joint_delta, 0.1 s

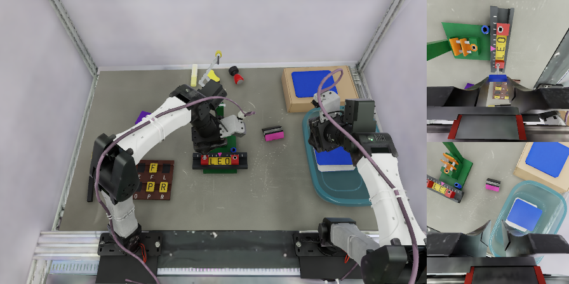R joints 0 59 57 -45 -18 -19, 272 -265 200, 64 31 -71, 43 -90 0, 30. L joints -40 106 96 -70 11 45, 280 67 147, 1 -26 -96, -100 -8 1, 43. Camera -167 8 959, 49 4 -87, 1 -100 -4

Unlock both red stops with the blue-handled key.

R500500500500500500501 L518459435549532513489
